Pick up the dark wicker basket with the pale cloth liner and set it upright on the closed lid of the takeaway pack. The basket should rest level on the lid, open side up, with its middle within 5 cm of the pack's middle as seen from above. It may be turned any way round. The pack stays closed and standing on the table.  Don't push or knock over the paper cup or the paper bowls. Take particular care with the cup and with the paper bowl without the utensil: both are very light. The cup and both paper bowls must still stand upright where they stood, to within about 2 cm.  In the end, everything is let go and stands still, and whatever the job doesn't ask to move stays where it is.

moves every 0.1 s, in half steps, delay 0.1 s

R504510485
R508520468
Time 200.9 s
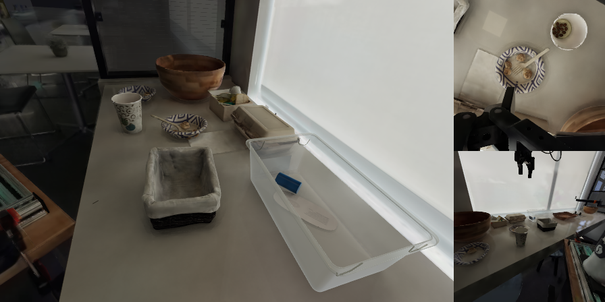C535 R446501409497600497429500570089e355421336

R514536442500492500500
R521546423501486497500
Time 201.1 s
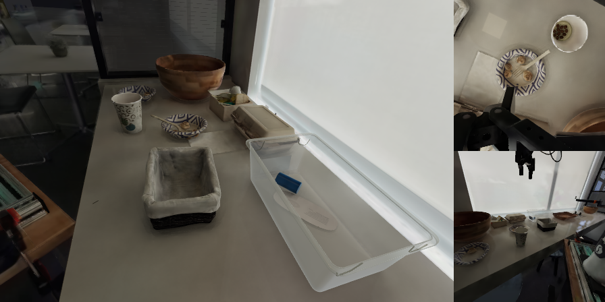C535 R446503407496600497429500570089e355421335

R527560397501472494495
R527570383502460492495
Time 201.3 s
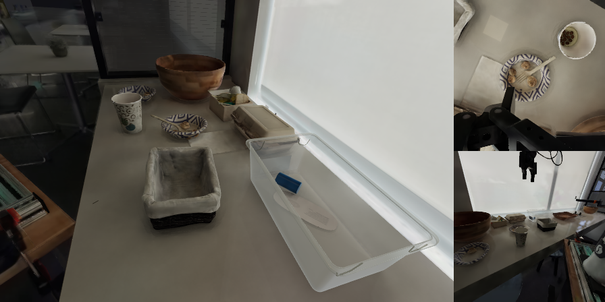C535 R448507402496600496427500568088e355421334

R526578367502446489493
R526584359502438489500
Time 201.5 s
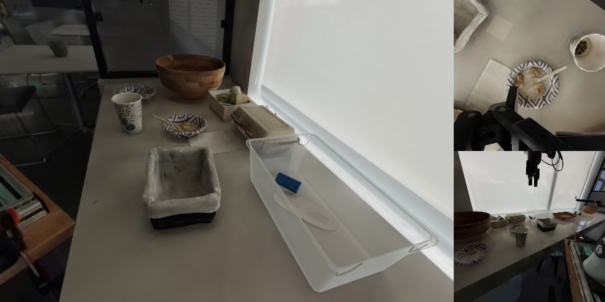C535 R450513393497600495420501560083e354422332

R523588356504434488500
R523590359505432489500
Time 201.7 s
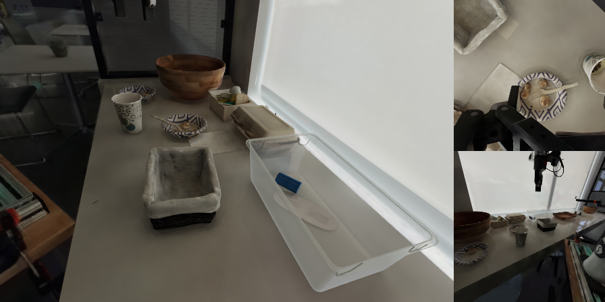C535 R453519382500600494412502548081e352422329

R522594362507432488500
R523596366507432488500
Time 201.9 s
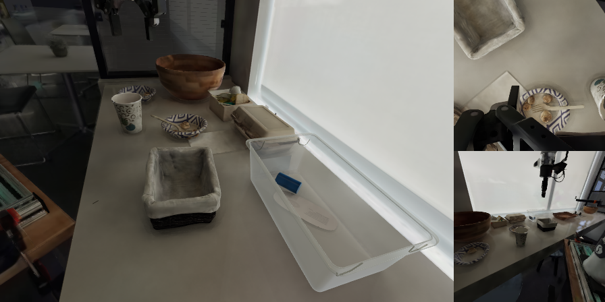C535 R456527371502600495406504533081e351423326

R523602376507432488493
R523604383507432488493
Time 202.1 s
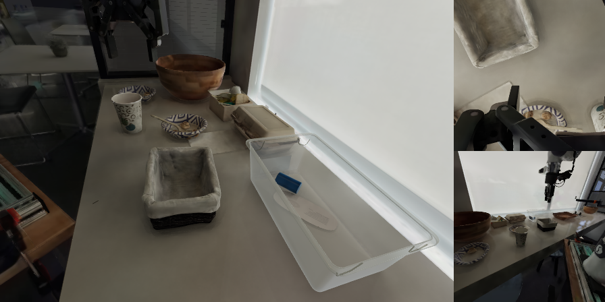C535 R458534360504600496402505517080e351423323

R523604398505442489492
R524604407503454491500
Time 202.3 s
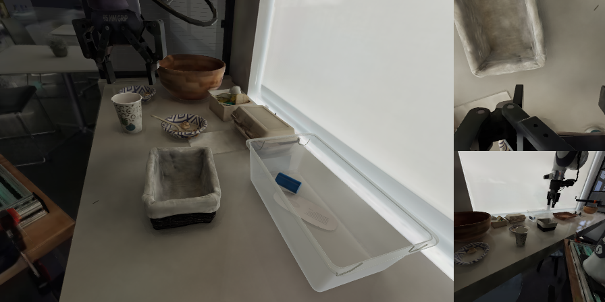C535 R459542351507600500400507501074e352423322

R523600424500468493500
R525596437498480494500
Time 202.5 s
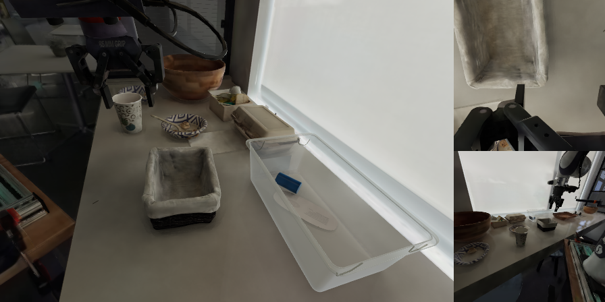C535 R460550344508600502401509490071e355423322

R523584455498488497495
R524576464498492497495
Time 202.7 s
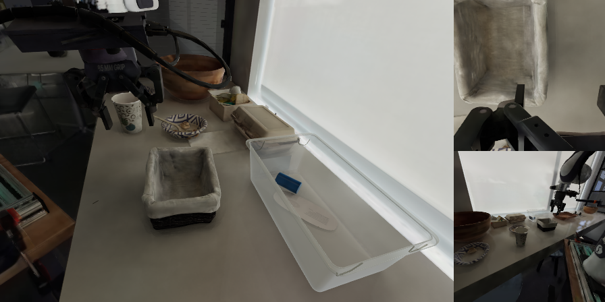C535 R460557339509600503402509486071e360423324

R523562473498496497494
R520552477
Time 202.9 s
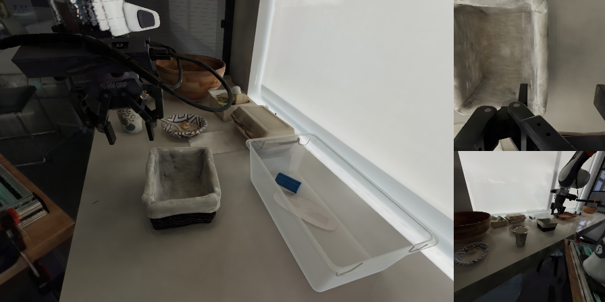C535 R461562337509600503402509484066e365423328

R518532483495498496500
R515516487495498496500
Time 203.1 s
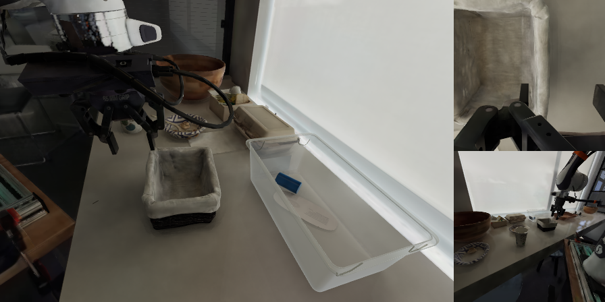C535 R461566336509600503402509484065e370423332

R514504493
R515498494
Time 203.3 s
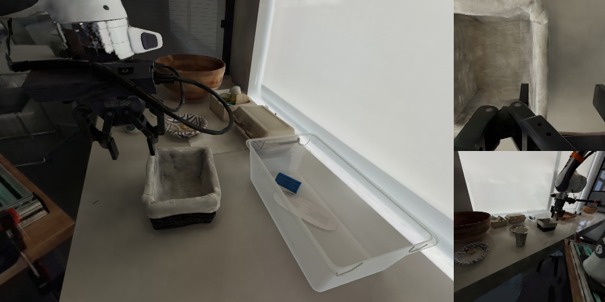C535 R461568335508600501402508483065e372424335

R517494496
R515494497
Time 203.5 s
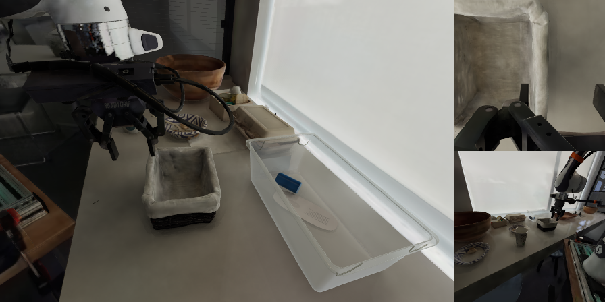C535 R461568335509600501402509483065e372424335

R513496498
R509498499
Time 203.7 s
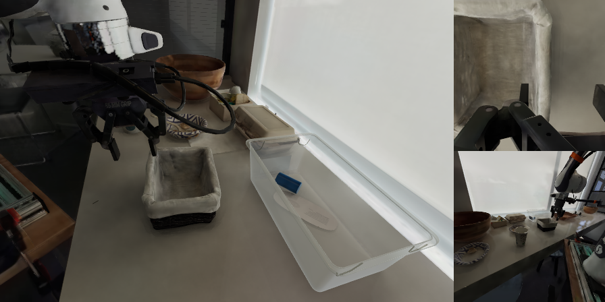C535 R462568334510600501402510483065e372424335

R504500499
hold
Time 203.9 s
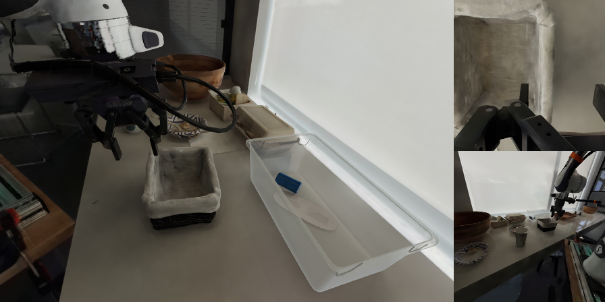C535 R463567334510599502402511483065e372424335

hold
hold
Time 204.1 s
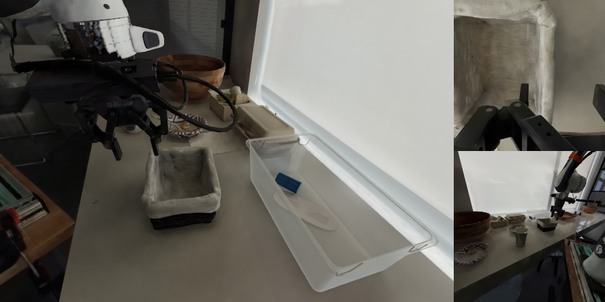C535 R463568334510599502402511483065e372424336

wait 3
R506512506501498502500
R514524510499496503500
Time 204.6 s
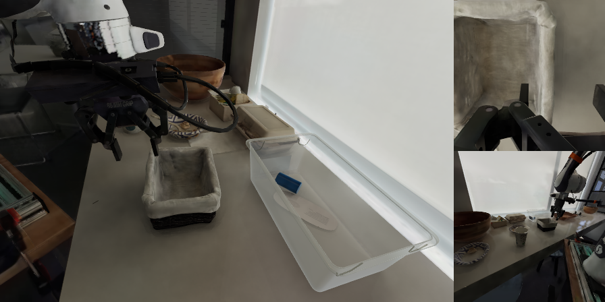C535 R463568334510599502402510483065e373424336

R519548511497492507500
R523568509493488507500
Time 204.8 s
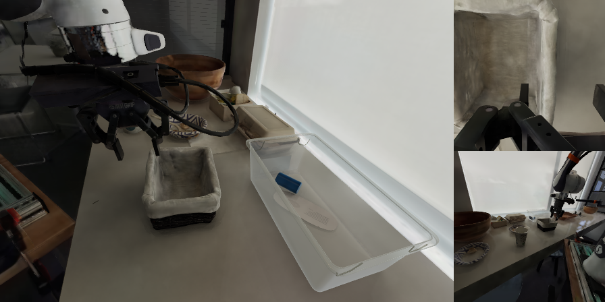C535 R464569336510599505402511483065e375424339

R519582504490488507500
R514590495488492508500
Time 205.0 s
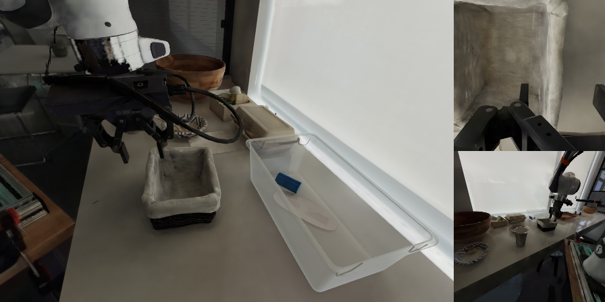C535 R465571337510599506402511482065e378425344

R507586488490496507500
R504576485493498504500
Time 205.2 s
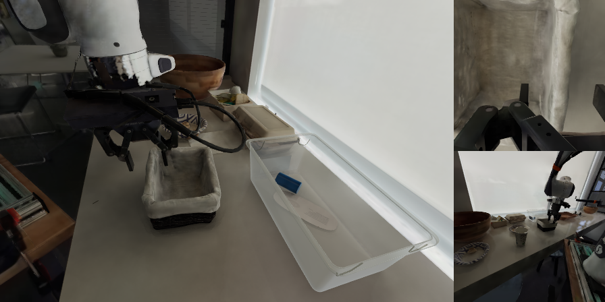C535 R466579338508600503403508478065e386429355

R505556489
R506542494
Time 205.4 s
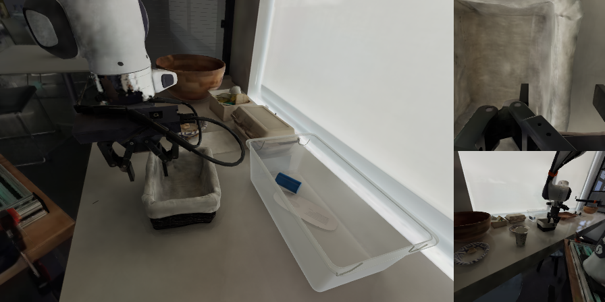C535 R466583338507600501403507478065e390432358

R506524498
R507512500
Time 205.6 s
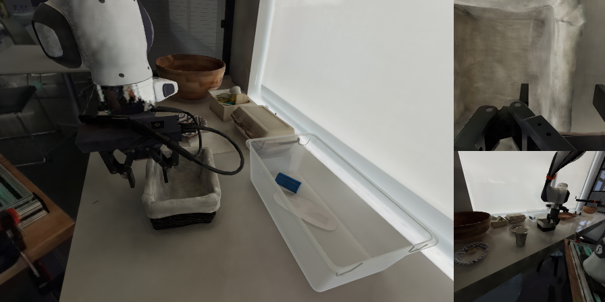C535 R466588337506600500403506477065e393435361

R506504501503500501460
R504500502504500499460
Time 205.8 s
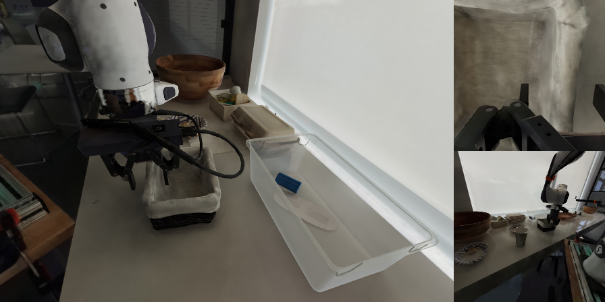C535 R466589336506600500403506477063e395435361

R502500503504500499460
R502500503504500499460
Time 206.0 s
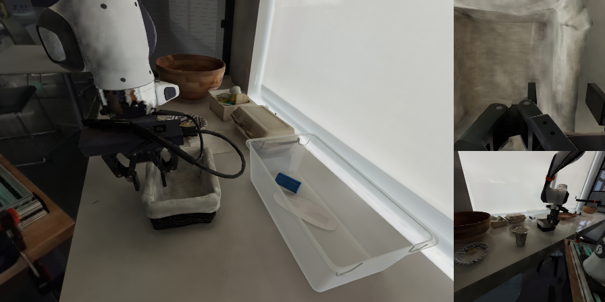C535 R466589336506600500403506477047e395435361

R502500503503500501460
R502498503502500499468
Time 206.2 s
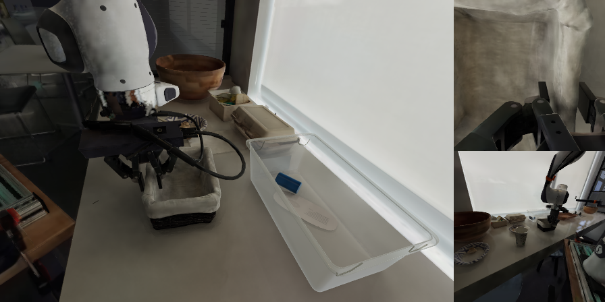C535 R466589336506600501403506477028e395435360

R501498504502500499477
R498498504500500500487
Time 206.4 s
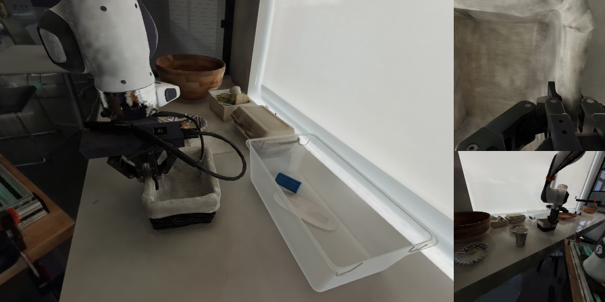C535 R467589336506600501403506477014e395436360

R498498504500500500487
R497498502500500500487
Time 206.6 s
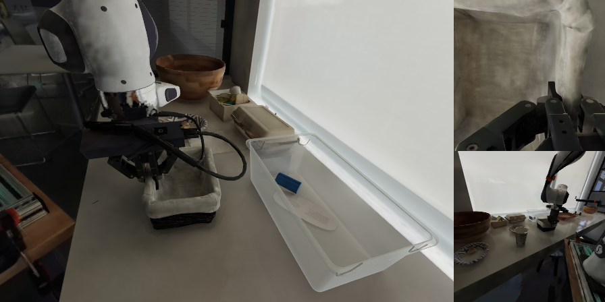C535 R467589337506600501403506477013e395435360

R497498502
R497498502
R497498502
R497498502
R497498502
R497498502
R497498502
R496498501
R497498499
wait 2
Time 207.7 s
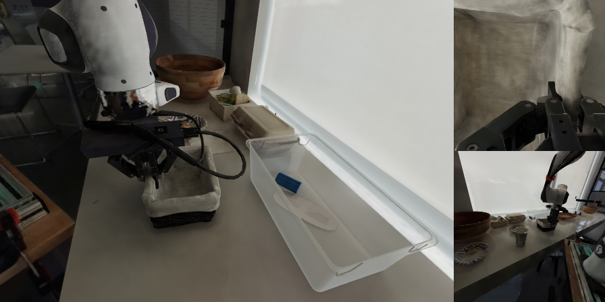C535 R467589337506600501403506477013e395435360

hold
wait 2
R501480497
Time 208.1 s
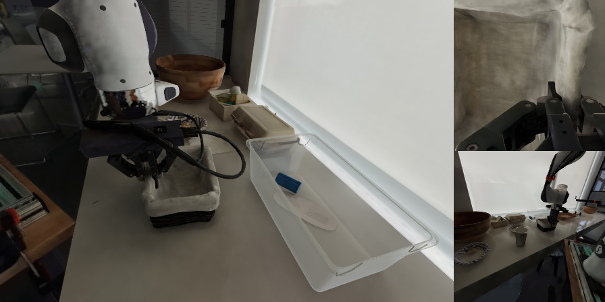C535 R466589337506600501403506477013e395435360

R501464497
R498434501
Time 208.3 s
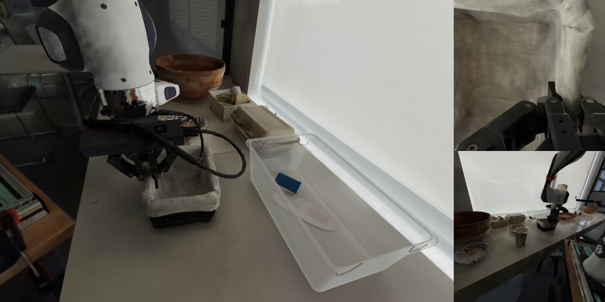C535 R467588336506600500403506477013e394435360

R496412508
R494386516507500503490
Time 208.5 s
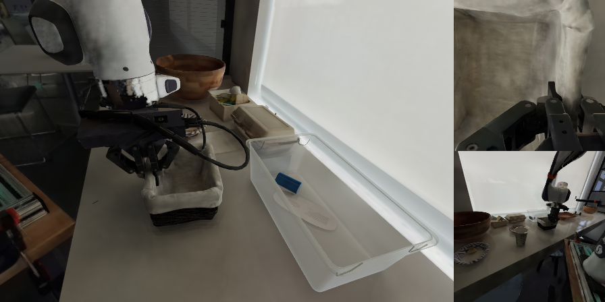C535 R468585335507600498403507477013e392434359

R494372526509500503490
R491398526512500504490
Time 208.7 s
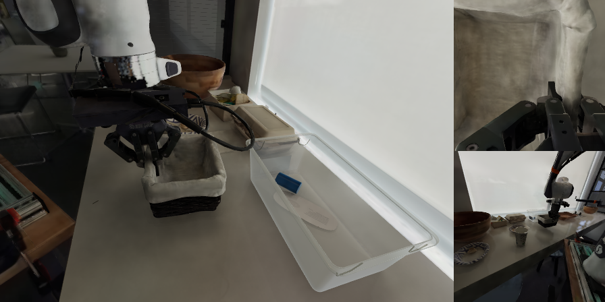C535 R469576335508600496403506476013e385429354

R502392542514498503490
R514380553512496504490
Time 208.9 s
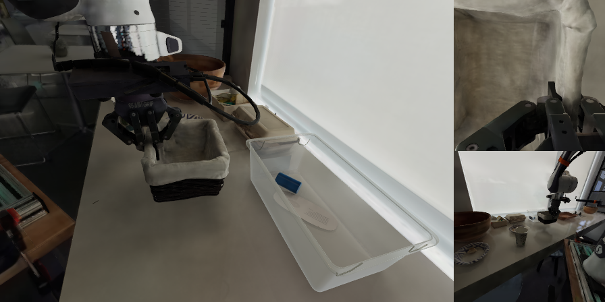C535 R469568337508600497403507475013e378425345

R545378578509492503490
R572378596507490503490
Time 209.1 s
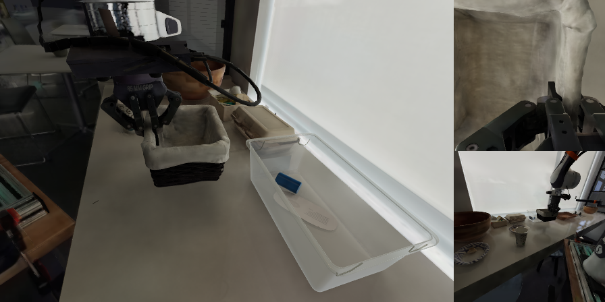C535 R469561341508600500404507473013e372424336

R595408612502488503490
R606440621496486505490
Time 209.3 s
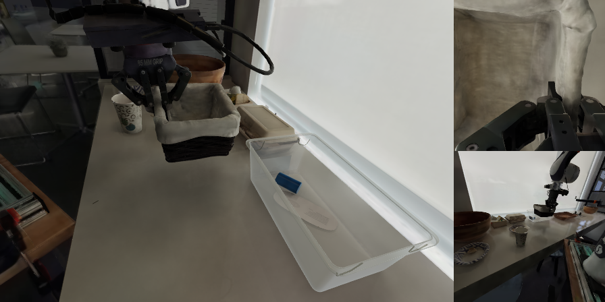C535 R474552349509600505405510471013e370423332

R613472629492484506490
R621494626486482505490
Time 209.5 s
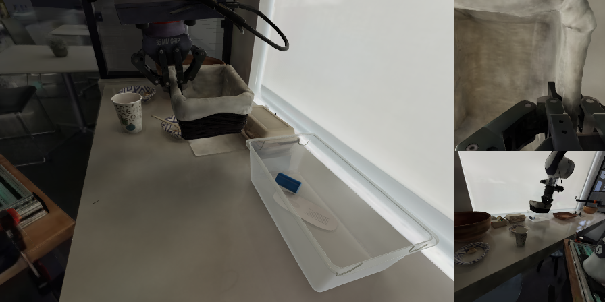C535 R480546359509599509405511470013e372424337

R628508626483480504490
R629516627485480506490
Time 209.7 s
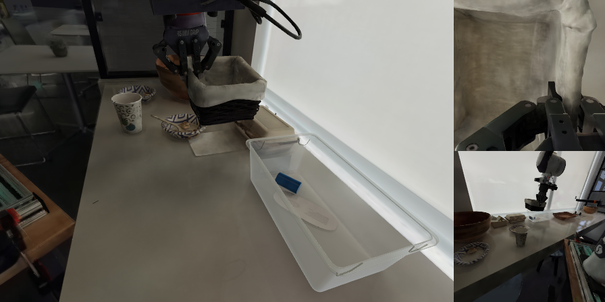C535 R487544369509599509406511467013e376425348

R628520626486480507490
R627524624490480507490
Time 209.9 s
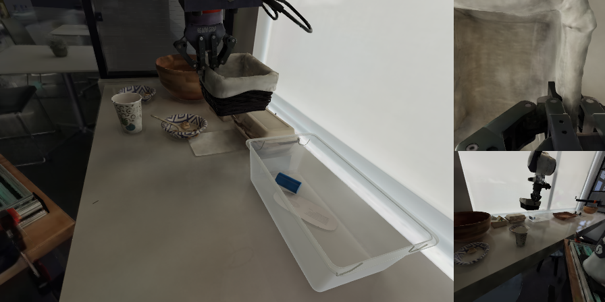C535 R495544379509599506408511463013e382429360

R619532615493482507490
R611540611496484508490
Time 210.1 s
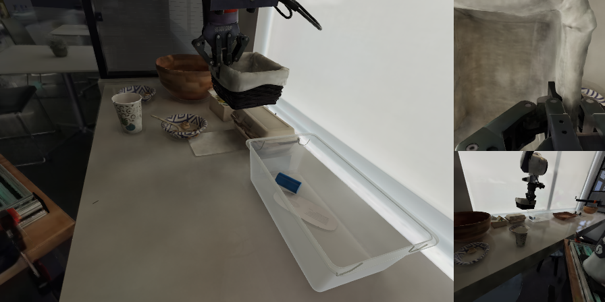C535 R501544386509599505409510460013e386433367

R595554598496488508490
R584566588497490507490
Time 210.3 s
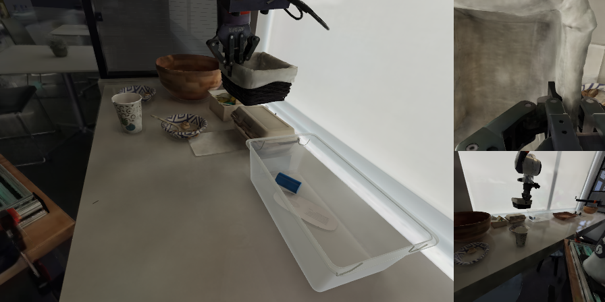C535 R508545394509600504410510458013e391438373

R564578570498492508490
R550584556498494508490
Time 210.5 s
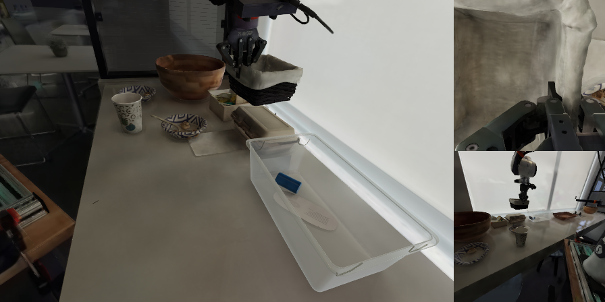C535 R515548401510600503411510456013e397445378

R534578540501496509490
R523570530501498509490
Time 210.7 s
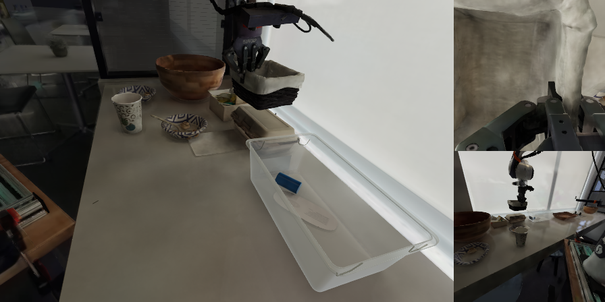C535 R517552403509600502411509455013e399448380

R516552523503498508490
R512536521503498508490
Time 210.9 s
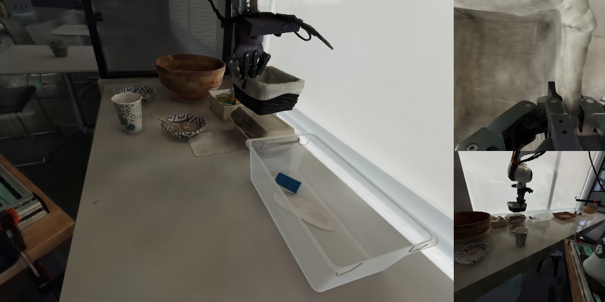C535 R519557404509600501411508455013e402452382

R509526520504498507490
R505522521504498507490
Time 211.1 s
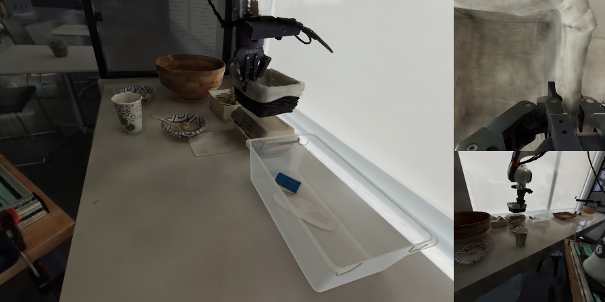C535 R520558405509600501411508455013e403453383

R503524519504498507490
R501524519504498507490
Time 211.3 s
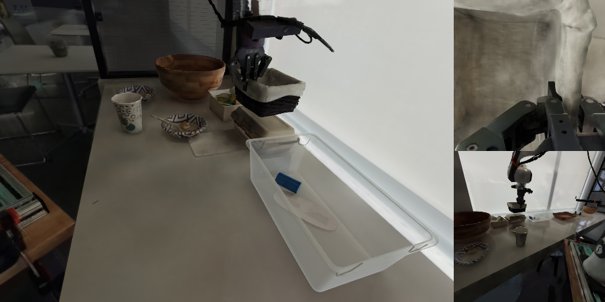C535 R520558405509600501411508455013e403453383

R503522515503496508490
R504516509502496506490
